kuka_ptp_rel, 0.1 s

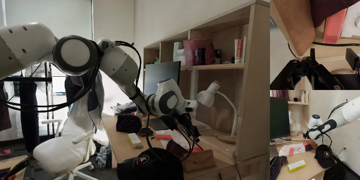R joints -4 61 -4 -68 -14 158 31, 867 -102 103, 46 -18 -87, 39 92 1, 60. Camera 243 -501 432, 54 83 -12, 84 -54 1

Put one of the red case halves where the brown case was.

PTP_REL {A1 1.09, A2 1.77, A3 -1.46, A4 1.55, A5 0.04, A6 0.92, A7 1.72}
GRIP(60.5)
